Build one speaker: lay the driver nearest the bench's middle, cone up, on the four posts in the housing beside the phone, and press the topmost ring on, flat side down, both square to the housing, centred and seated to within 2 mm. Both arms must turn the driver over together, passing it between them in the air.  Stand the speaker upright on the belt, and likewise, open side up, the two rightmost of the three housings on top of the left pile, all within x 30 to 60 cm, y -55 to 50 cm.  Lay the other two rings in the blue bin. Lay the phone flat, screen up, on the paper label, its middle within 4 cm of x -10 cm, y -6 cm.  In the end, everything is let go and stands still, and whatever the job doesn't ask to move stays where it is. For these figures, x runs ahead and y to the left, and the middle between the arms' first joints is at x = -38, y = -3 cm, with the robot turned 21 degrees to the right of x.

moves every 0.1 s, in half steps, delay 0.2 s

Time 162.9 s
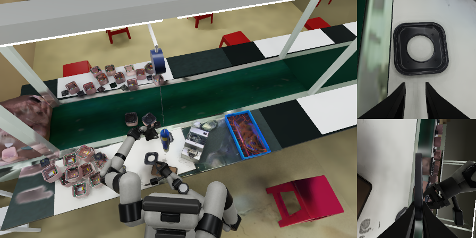C559 R466801353433527570483404521008e568771269 L469816406557581511531491405023e420749316

L540496531507498512500e542492527
L519500511e517496511
L498506500
L494508498
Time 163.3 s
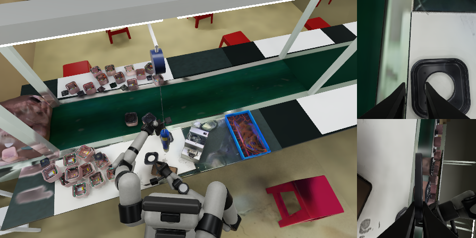C559 R466801353433527570483404521008e568771269 L482815415549586517534499406023e432748324

L496506498
L496508496
L496506498
L498504498
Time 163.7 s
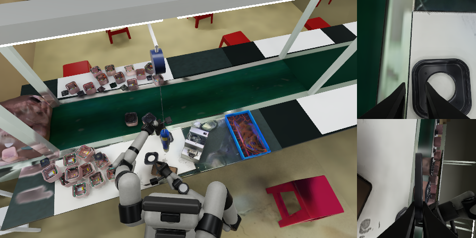C559 R466801353433527570483404521008e568771269 L481815415548586517534499406023e432748324

L498504498
hold
hold
R508504495500498500492e508496499
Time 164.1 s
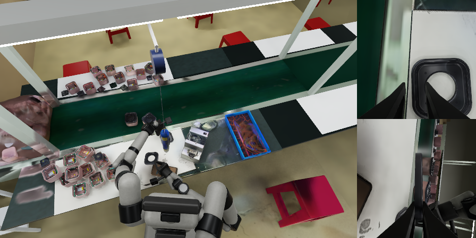C559 R466801353433527570483404521008e568771269 L481816415548586517534499406023e432748324

R525510482498492498492e530482500
R550518467496484496492e558462500
R578522461496480494492e582440503
R593518454494478494492e593422506
R599506451492478495492e591408506
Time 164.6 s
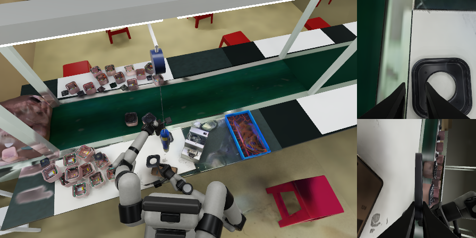C559 R474804347428529562481404523008e577764269 L481816415548586517534499406023e432748324

R597494455492480495492e583402507
R588486462492484495492e569406507
R570484469492486497492e549420507
R545488481496492498492e530448504
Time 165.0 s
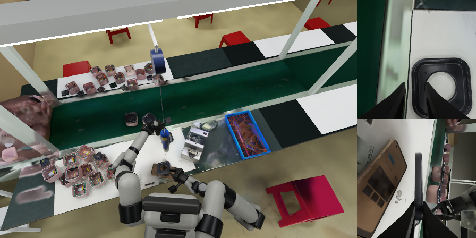C559 R490804339421534551476406526008e590751270 L481816415548586517534499406023e432748324

R520494493e512476503
R504496498
R500494500
hold
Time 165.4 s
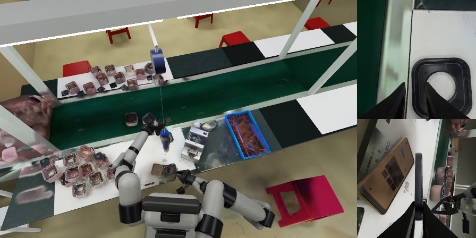C559 R498802336420537547473408527008e596741271 L481816415548586517534499406023e432748324

hold
R498496498
hold
hold
hold
